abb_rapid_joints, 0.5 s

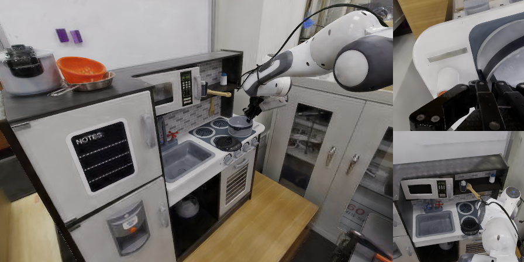R joints -21 56 -9 -70 17 142 -24, 746 -366 123, 30 -7 -95, 25 97 1, 7. Camera 228 446 586, 66 -57 -49, -67 -74 -3
MoveAbsJ [-20.6,56.0,-9.3,-70.3,16.7,142.4,-23.7], vmax, fine, tool0;
g_MoveTo 6.9;

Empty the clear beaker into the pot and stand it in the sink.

MoveAbsJ [-20.5,56.2,-9.3,-70.6,16.7,143.1,-23.6], vmax, fine, tool0;
g_MoveTo 26.2;
